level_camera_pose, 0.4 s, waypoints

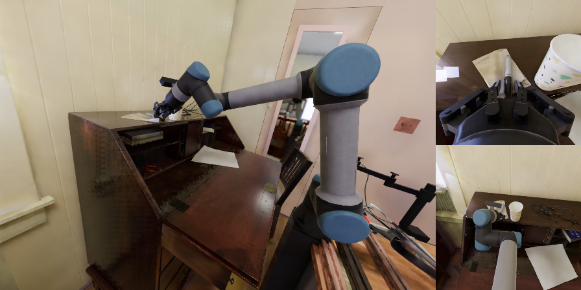R -242 141 705, -59 71 40, 56 0 83, 37. Camera 422, 6 32 95, 98 -17 0
R439535426441571540556500583037

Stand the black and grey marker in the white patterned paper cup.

R439536426441571540556500583000
